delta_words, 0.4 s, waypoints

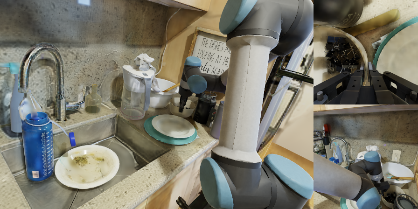R 216 427 958, 6 97 25, -21 25 -94, 6. Camera 666, 7 41 91, 98 -18 0

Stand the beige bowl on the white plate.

R left 11 up 23 near 13 close 6
